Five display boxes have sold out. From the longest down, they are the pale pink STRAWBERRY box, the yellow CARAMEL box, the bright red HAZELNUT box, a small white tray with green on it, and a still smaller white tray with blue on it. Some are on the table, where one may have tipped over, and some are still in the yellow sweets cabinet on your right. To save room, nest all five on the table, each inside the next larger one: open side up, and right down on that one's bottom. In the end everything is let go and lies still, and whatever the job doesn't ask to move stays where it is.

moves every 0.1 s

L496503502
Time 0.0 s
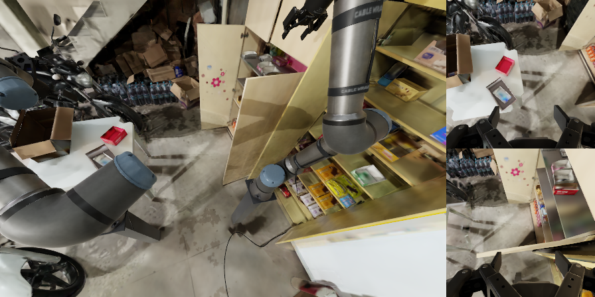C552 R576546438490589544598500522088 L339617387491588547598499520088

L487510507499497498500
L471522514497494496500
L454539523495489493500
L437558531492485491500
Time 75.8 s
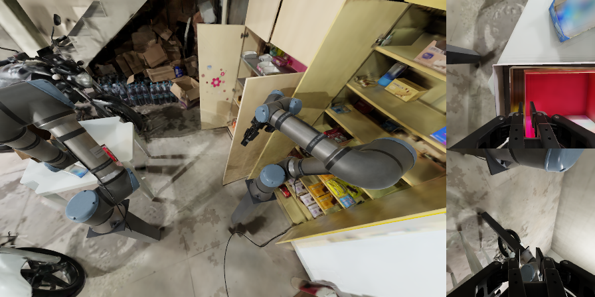C552 R543653378450562440507434426030 L307755396501600501425500566015

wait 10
L500496500
L500491500
L500487500
L500484500
L500483500
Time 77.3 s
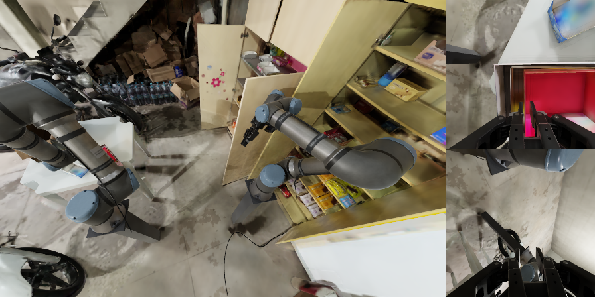C552 R543653378450562440507434426030 L307752396501600501425500566015

L500482500
L500486500
L500491500
L500495500
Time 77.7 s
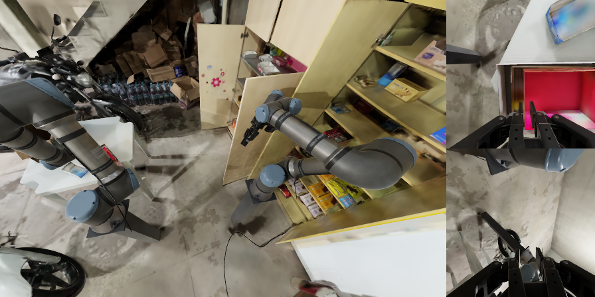C552 R543653378450562440507434426030 L307749396501600501425500566015

L500497500
hold
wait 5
R502503502
R507510509502503498500
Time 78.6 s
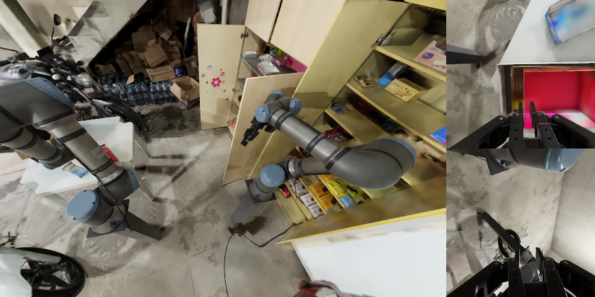C552 R543653378450562440507434426030 L307748396501600501425500566015

R515520519504508495500
R527532531507513492500
R540545543510520488500
R555556553512526485500
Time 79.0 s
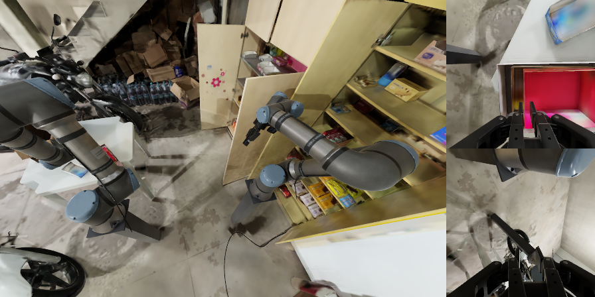C552 R548660384448568448496437422030 L307748396501600501425500566015

R571564560514533482500
R588570563516539479500
R573555548512531483500
R586556545513535481500
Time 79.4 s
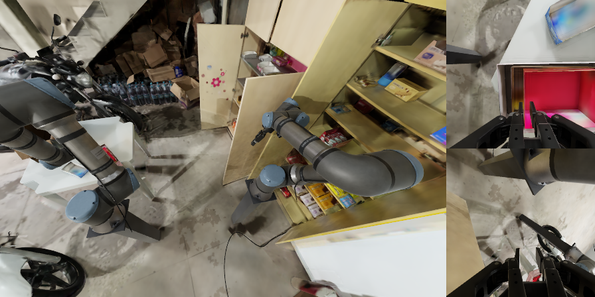C552 R566675398449581471465450421030 L307748396501600501425500566015

R600556540513540478500
R621559536514547475500
R600546525511539480500
R611544516511543478500
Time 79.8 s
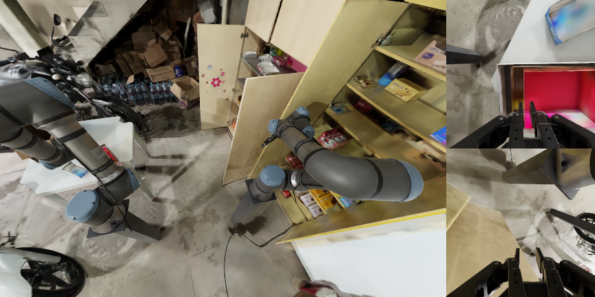C552 R588687407457590494436465431030 L307748396501600501425500566015

R620541503511547477500
R632539490511552475500
R606529488509542480500
R608524475509544480500
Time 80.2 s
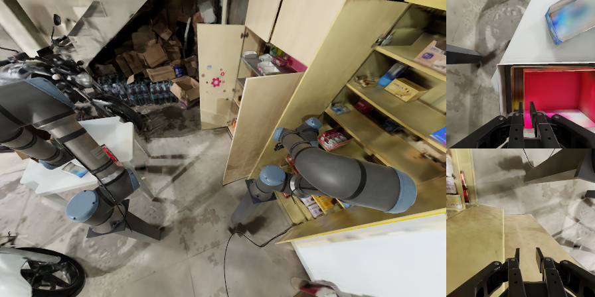C552 R619697407480596517408487463030 L307748396501600501425500566015

R605519464508544480500
R606516453508546480500
R601512445508545480500
R588509443507542482500
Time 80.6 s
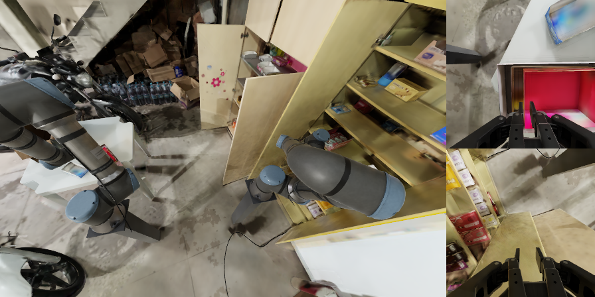C552 R644701398504596527400505499030 L307748396501600501425500566015

R570505447506535485500
R550503458504526489500
R531501472503517493500
R518501483501510496500
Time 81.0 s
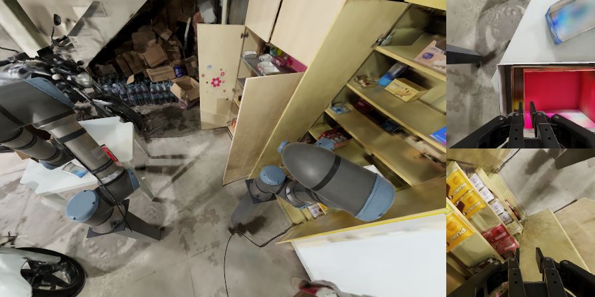C552 R657702387520594528404514523030 L307748396501600501425500566015

R509500491501505498500
R504500495
R502500498
hold
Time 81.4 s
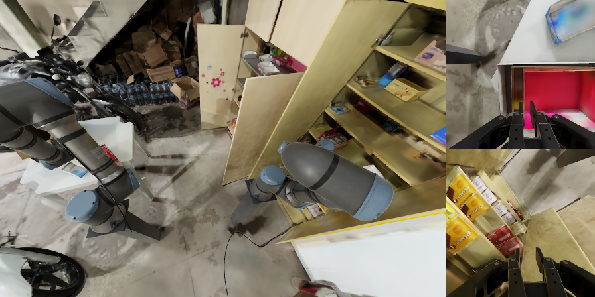C552 R659702386522594527405515526030 L307748396501600501425500566015

hold
hold
R504499500500501499500
R514494502503505498500
R529487504506512495500
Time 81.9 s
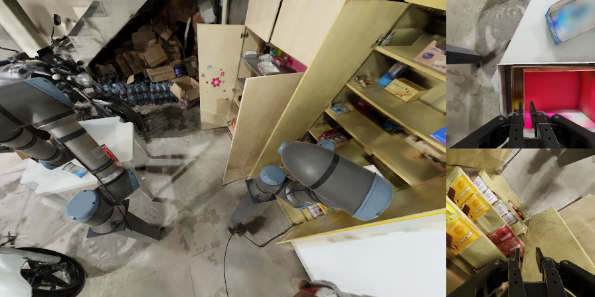C552 R660702385524593528405516527030 L307748396501600501425500566015

R548478505511519492500
R567469503515527488500
R583461498519533486500
R596455490523539483500
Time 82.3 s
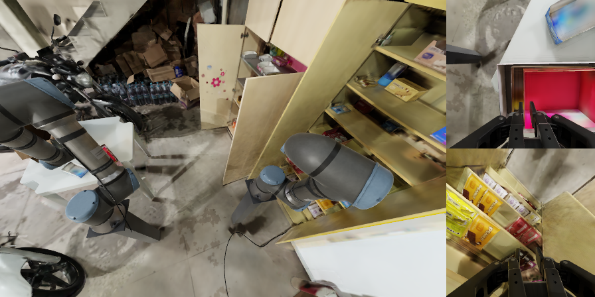C552 R674695386538587532414520548030 L307748396501600501425500566015

R603450480526542481500
R606447469528544480500
R603446458529544479500
R595447449529542479500
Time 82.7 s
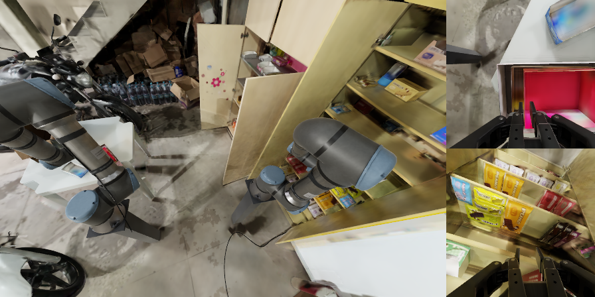C552 R699683380562572531441517579030 L307748396501600501425500566015

R584451444528538480500
R570457444525533482500
R555465450521527485500
R539474461516520488500
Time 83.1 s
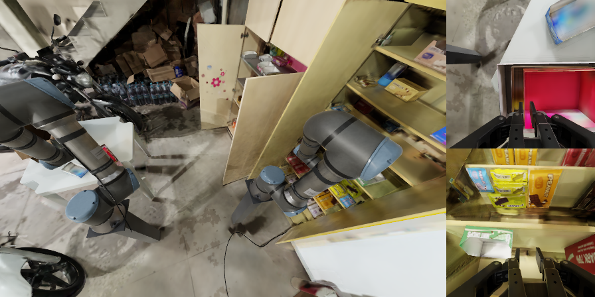C552 R717673367580555524468505595030 L307748396501600501425500566015

R525483474510513492500
R514490485506508495500
R508495493503504498500
R504497497
